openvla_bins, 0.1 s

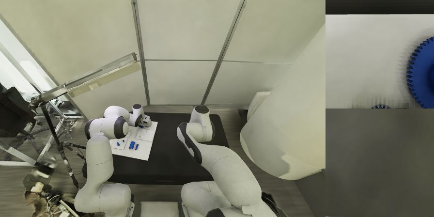R 198 186 910, 0 65 76, 100 -4 3, 78. L -202 168 1311, 1 65 76, 98 14 -13, 22. Camera 1116, 0 -66 -75

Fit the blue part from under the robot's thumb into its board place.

128 128 128 128 128 128 255 128 127 127 128 128 128 5
